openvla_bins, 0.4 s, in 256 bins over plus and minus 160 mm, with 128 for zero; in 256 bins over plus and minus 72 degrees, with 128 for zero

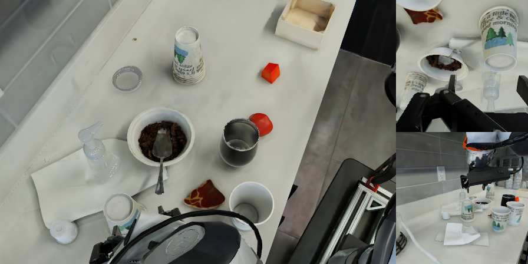R -97 151 590, -15 -16 98, -92 39 -8, 76. Camera 789, 0 -47 -88

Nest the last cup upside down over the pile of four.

108 122 146 111 127 132 221
